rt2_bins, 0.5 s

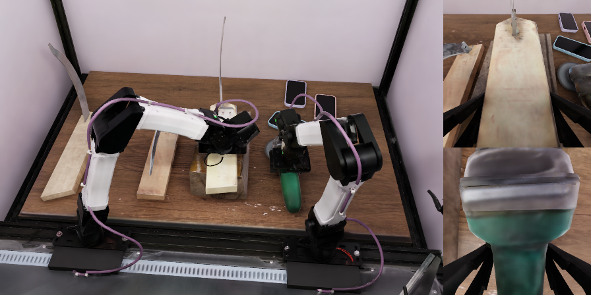R 273 -220 38, 37 3 -93, 9 -100 0, 65. L 296 -23 120, 74 4 -67, 5 -100 -1, 84. Camera -668 -92 1045, 71 5 -70, 8 -100 0

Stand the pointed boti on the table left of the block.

0 109 123 115 122 148 128 1 128 128 128 128 128 128 129
